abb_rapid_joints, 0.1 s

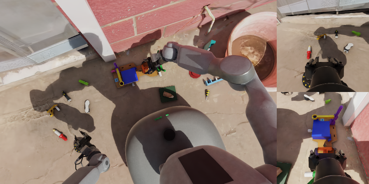R joints -2 78 -83 37 43 0 -37, 507 2 29, 1 50 -86, 100 -2 1, 60. L joints 48 -23 64 -90 -90 -41 -49, 238 530 68, 55 48 -68, 49 -85 -20, 36. Camera 312 99 1142, 5 -2 -100, -32 -95 0
T_ROB_R: MoveAbsJ [-2.3,78.1,-83.1,36.8,43.2,-0.5,-37.0], vmax, fine, tool0;
T_ROB_R: g_MoveTo 60.0;
T_ROB_L: MoveAbsJ [47.6,-22.6,63.6,-90.4,-90.1,-40.6,-48.7], vmax, fine, tool0;
T_ROB_L: g_MoveTo 36.2;

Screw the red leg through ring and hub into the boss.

T_ROB_R: g_MoveTo 18.8;
T_ROB_L: MoveAbsJ [50.5,-23.2,63.6,-86.7,-91.7,-46.0,-46.8], vmax, fine, tool0;
T_ROB_L: g_MoveTo 36.9;
